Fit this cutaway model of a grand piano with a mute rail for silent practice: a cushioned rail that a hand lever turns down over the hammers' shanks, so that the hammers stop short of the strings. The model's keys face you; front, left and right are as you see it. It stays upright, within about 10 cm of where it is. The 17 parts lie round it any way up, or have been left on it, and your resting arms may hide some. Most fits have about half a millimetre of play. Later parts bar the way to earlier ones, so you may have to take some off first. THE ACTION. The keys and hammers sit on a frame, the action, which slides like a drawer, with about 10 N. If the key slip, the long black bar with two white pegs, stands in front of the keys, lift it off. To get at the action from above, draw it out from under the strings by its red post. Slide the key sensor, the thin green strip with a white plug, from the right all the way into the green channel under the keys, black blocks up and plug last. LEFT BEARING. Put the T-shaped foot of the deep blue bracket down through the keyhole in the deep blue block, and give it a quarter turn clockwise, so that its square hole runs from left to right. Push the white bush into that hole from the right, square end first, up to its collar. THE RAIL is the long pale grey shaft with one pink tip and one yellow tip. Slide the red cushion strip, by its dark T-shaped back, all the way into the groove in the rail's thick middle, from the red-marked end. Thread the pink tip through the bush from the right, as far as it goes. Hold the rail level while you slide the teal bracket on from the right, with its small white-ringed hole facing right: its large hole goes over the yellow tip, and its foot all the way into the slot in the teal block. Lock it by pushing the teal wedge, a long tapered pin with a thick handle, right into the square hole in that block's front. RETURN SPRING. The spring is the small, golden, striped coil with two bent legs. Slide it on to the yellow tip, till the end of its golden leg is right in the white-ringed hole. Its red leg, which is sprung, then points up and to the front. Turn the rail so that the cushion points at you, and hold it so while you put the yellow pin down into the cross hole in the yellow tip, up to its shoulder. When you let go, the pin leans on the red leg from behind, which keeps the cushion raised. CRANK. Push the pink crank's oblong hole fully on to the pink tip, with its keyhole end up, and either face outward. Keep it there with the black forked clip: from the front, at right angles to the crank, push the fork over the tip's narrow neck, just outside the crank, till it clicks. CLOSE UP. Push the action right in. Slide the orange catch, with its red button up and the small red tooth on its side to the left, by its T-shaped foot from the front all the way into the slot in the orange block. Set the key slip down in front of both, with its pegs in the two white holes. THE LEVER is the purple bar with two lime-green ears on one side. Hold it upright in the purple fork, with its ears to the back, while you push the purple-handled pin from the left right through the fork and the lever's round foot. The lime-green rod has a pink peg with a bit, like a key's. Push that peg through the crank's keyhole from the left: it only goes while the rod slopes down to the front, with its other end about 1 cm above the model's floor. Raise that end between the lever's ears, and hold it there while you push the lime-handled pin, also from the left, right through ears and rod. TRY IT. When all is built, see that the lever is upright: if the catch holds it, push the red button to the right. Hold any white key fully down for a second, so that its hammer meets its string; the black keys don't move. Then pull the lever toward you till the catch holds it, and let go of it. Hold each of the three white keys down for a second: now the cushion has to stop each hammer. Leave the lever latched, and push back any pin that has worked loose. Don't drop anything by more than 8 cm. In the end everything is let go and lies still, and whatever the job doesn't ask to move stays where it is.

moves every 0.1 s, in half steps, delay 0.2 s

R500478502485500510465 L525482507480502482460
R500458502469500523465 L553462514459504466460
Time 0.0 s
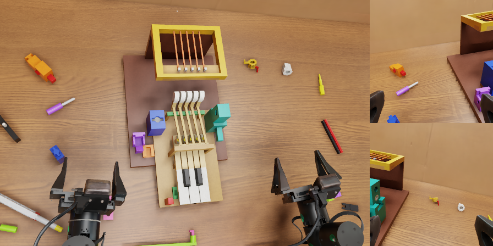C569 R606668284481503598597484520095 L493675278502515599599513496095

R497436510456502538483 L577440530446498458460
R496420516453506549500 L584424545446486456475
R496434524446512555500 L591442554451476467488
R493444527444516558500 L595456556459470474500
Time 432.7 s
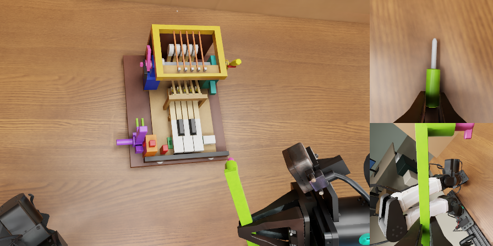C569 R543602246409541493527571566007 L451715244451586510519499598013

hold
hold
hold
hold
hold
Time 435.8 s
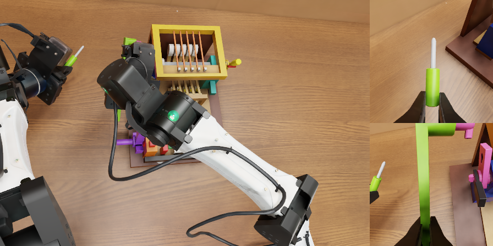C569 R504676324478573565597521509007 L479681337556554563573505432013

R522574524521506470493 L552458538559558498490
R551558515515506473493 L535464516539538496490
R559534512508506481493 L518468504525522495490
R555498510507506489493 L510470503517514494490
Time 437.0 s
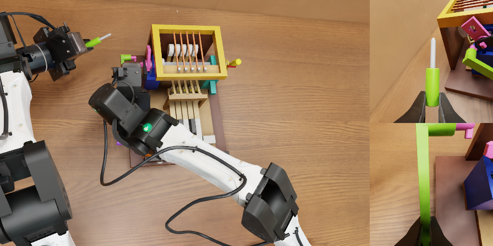C569 R508694327490569572599503512007 L488675345577534554546530416013

R507488507
R502500502
hold
hold
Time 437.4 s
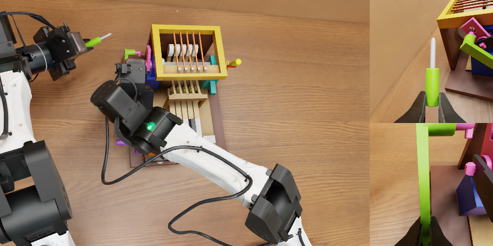C569 R509691328491567574600503509007 L488675345577534554546530416012

hold
hold
hold
R496500500
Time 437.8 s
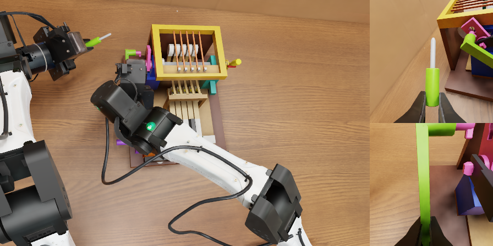C569 R510691328492567574600502509007 L488675345577534554546530416012

R496500502
R496500500
hold
R498506500
R498506500
R504506500
R510508503
R514510501
R520512502500500498493
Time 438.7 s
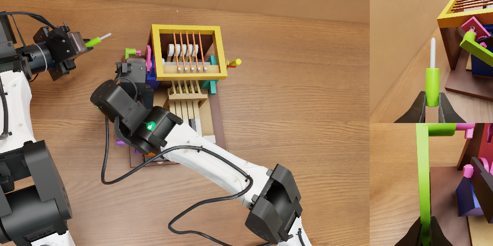C569 R509690328491566574600503509007 L488675345577534554546530416012

R526514501
R524506500
R518496500
R512488497
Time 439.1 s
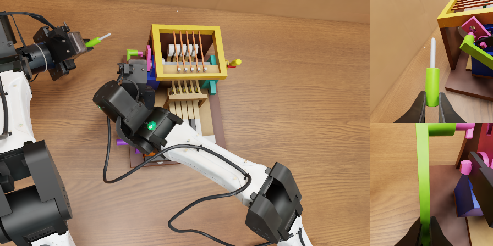C569 R511693329492567574600503508007 L488675345577534554546530416012

R510488497
R510490497
R506494499
R504498498
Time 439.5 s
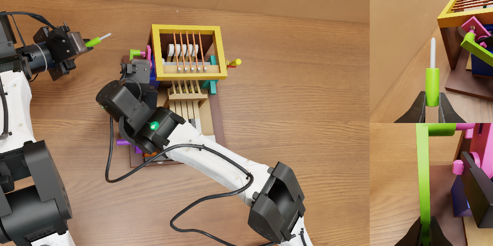C569 R512692329492566574600503508007 L488675345577534554546530416012

R502504498
R500504498
hold
hold
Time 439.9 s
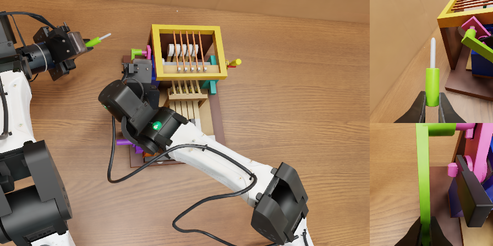C569 R513692329492566574600502509007 L488675345577534554546530416012

hold
R502498500500502500493
R504498502500504500493
R504498502
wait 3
R500496502
R500496504
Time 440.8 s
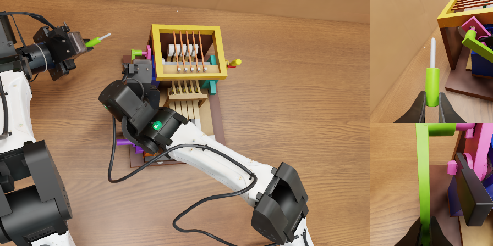C569 R513692329492567574600502509007 L488675345577534554546530416012

R500496504
R500494504
R498496504
R500496504
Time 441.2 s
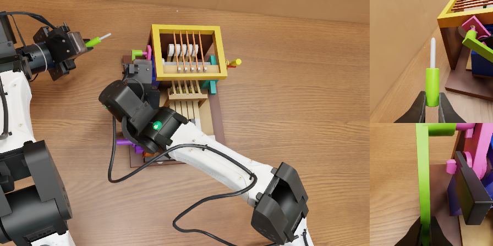C569 R513692329493567574600502508007 L488675345577534554546530416012

hold
R500506500
R500506500
R504506498
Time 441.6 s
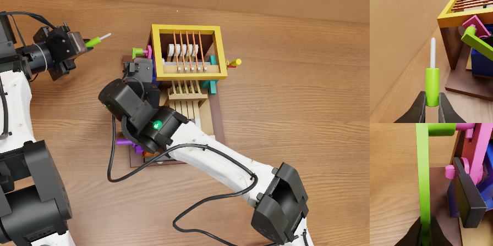C569 R513691329493566575600503507007 L488675345577534554546530416012

R508508499
R512508499
R518510498
R519512496
R517510496
R513504495
R509502493
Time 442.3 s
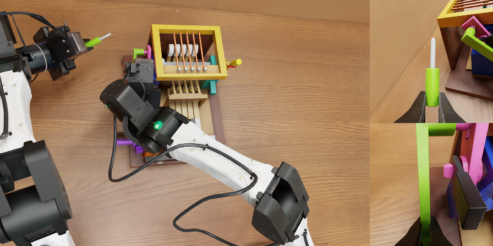C569 R514692330493566575600503507007 L488675345577534554546530416012

R509502493
R509502493
R507502495
R504502496
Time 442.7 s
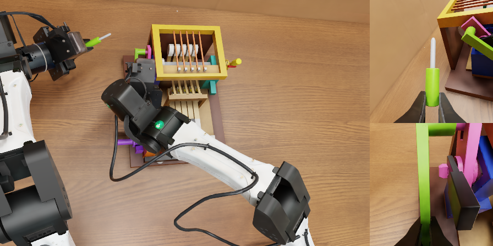C569 R515692330493566575600503506007 L488675345577534554546530416012

hold
hold
hold
hold
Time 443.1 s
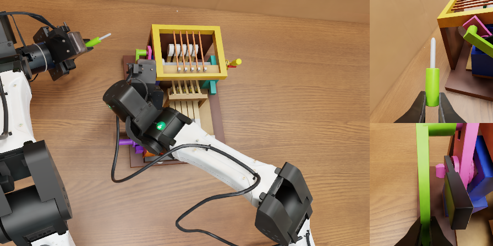C569 R515692329493566575600502507007 L488675345577534554546530416012

R504502500
R508502503
R512502503
R516502504
R512502503
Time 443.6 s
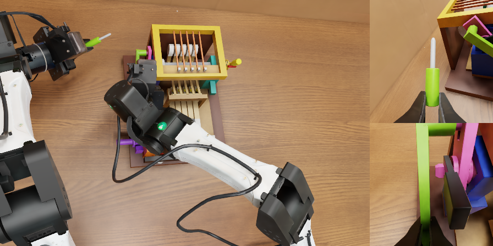C569 R516692329493566574600502508007 L488675345577534554546530416012

R508502503
R508504505
R508504505500504498493
R502504502
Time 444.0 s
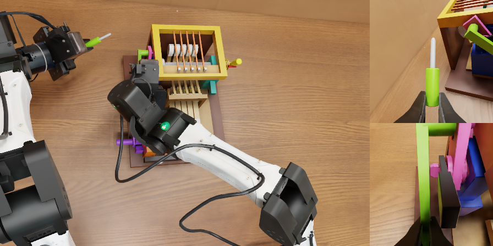C569 R517692329492567574600502509007 L488675345577534554546530416012

R496502500
R494502497500502500493
R494502499
R494502499
R494502499
R494502499
R494502499
R494502499
R494502499
R494504501
R496504502
R498506502
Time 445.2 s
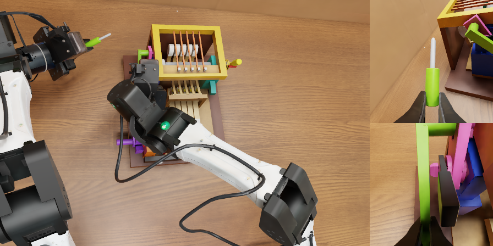C569 R517691329492567574600503508007 L488675345577534554546530416012

R500508502
R500506502
R500506502
R500506500
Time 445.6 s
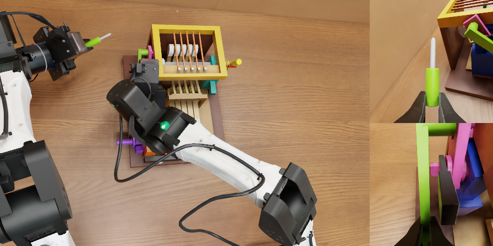C569 R516691329493567574600503507007 L488675345577534554546530416012

R500504500
R500504500
R502502498496500498493 L504520476500502502490
R502498496492500499493 L507540454498504504490
R501496494490500499493 L512552443495506506490
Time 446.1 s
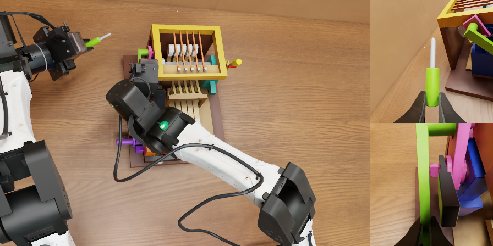C569 R516691329493567574600502507007 L488676345577534554546530416012

R499496494490498503493 L511542435499508508490
R496494496489500505493 L509532429505508511490
R497494494487500505493 L508530422507508513490
R496494498491500505493 L504514442509506511490
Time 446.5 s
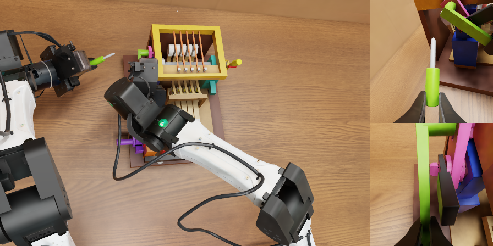C569 R517691328495569572600500507007 L491686337579537549543524413012

R496494498487498507493 L506514442509506511490
R499492494483498504493 L509520433507508509490
R499490494479498506493 L512526421505508509490
R498492498483498506493 L508516439505506509490
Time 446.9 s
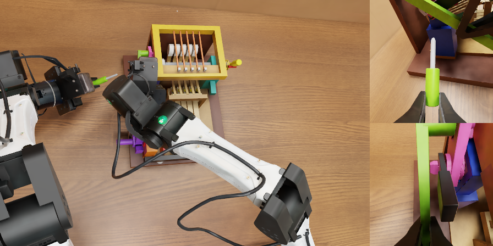C569 R517690327496574568600499507007 L493693326580540546538526411012

R496496502489500507493 L510510443507506509490
R498498502493500507493 L510508447507506507490
R498500502495500506493 L510508447505506507490
R498500500495498506493 L507508452505506507490
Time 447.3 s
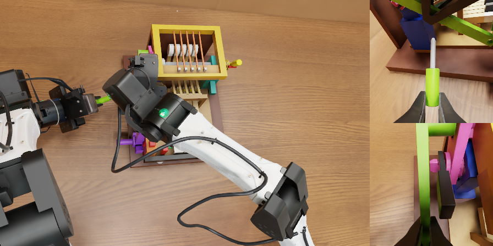C569 R517689327496577564600500507007 L495697318580542543535526410012

R500500502495498506493 L506504458505504507490
R500498500 L504500464506504505490
L503498468506502505490
L503496470506502505490
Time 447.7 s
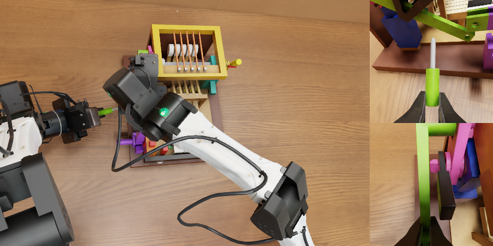C569 R517689327495578563600501507007 L497699312581543540531526409012

L503496470
L503496472
L503498472504502502490
L502496476
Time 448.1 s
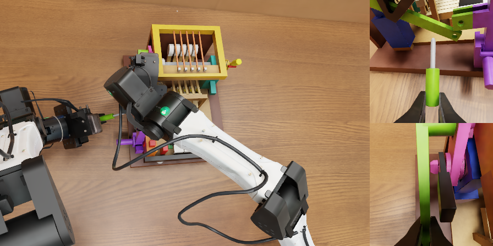C569 R517689327494578562600502507007 L497700309581543539530527408012

L500494484
L499494486
L499492486
L499494486
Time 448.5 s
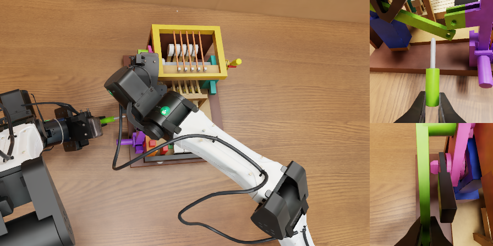C569 R517689327494578562600503507007 L498701308581543539529528408012

L499492486
L499494490
L499494494
L500498496
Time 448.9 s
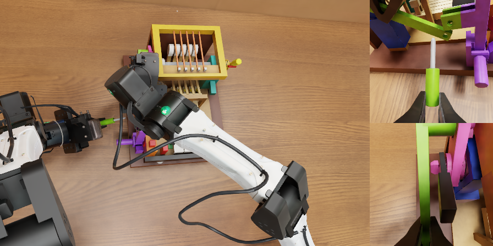C569 R517689327493578562600503507007 L498700306581543539529529409012

hold
hold
hold
hold
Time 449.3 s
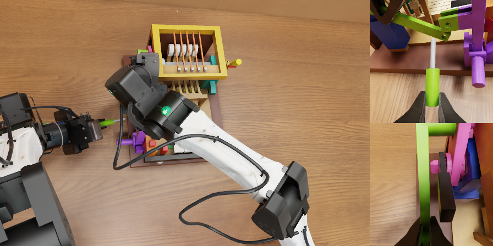C569 R517689327493578562600503507007 L498700306581543539529529409012

R500496498494500499493
R501492494484498500493
R496486496480498502493
R496492504479500504493
R494506517490504503493
R492512521
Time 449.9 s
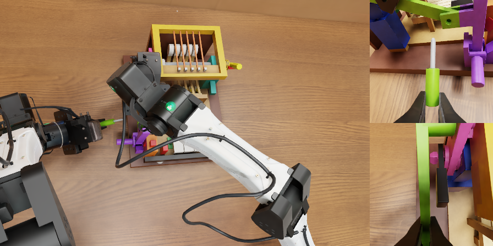C569 R518686323492585553599503510007 L498700306581543539529529409012

R494514521
R494516519
R494514517
R494516517
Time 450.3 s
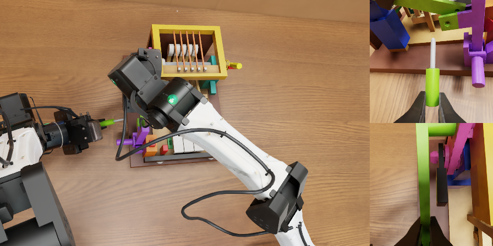C569 R517685323492587549599504510007 L498700306581543539529529409012

R497512514
R499508510
R499506508
R500506504
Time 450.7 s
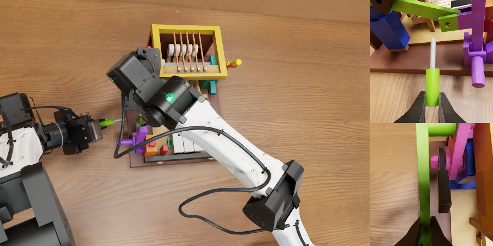C569 R517686324492586550600504508007 L498700306581543539529529409012

R500504502
hold
hold
hold
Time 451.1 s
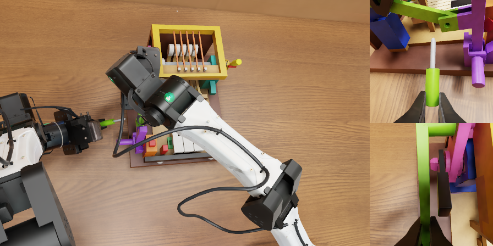C569 R517686325492586551600504508007 L498700306581543539529529409012

L503476494514500522490
L505454490528498543490
L503448492540494558490
L503466494542490563490
L495496491536480558490
L489510491534474556490
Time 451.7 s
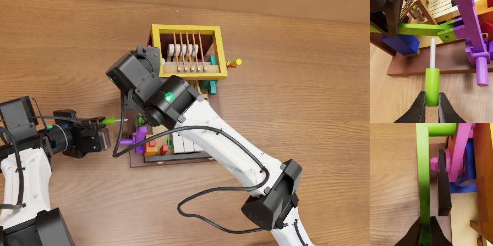C569 R517686325492586551600504508007 L498691304569551551521554419012

L491522491533470546490
L497534490532470538490
L507538491512476521490
L513534495495482508490
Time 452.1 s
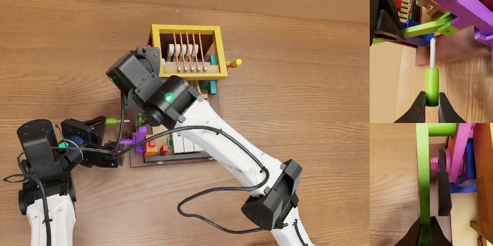C569 R517686325492586551600504508007 L498689303545547576505583445012

L505514507496488504490
L499506508498490502490
L500506504496494500490
L502504504
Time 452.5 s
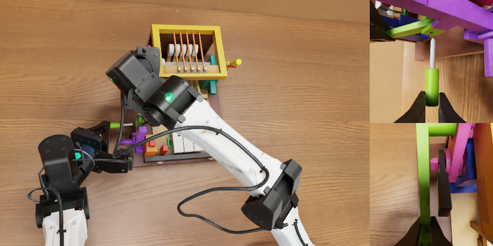C569 R517686325492586551600504507007 L500692302539549578505583445012

L502504502
L502504502
L502504502
L502504502
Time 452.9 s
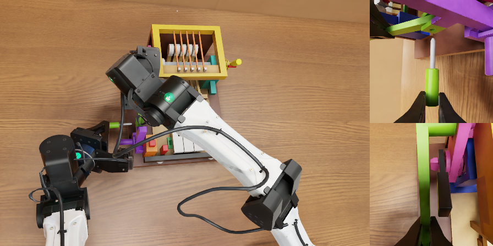C569 R517687325492586551600504507007 L500693302538550578506583444012

hold
hold
hold
L506502503
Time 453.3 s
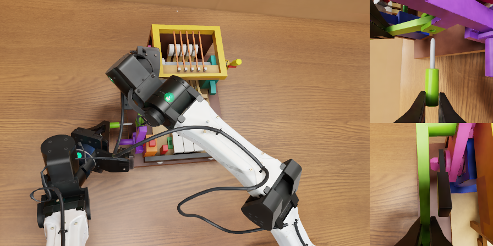C569 R517687325493586551600504507007 L500693302538550578506582444012

L510500503
L514498505
L514498505
L514500503
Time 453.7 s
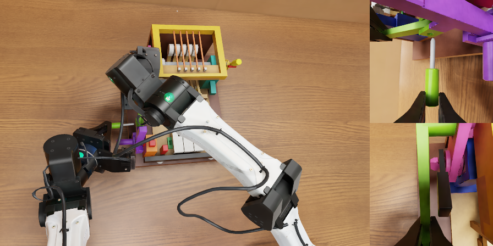C569 R517687325493586551600504507007 L501693302538551577506582443012

L512500503
L514502501
L512502501
L508502501
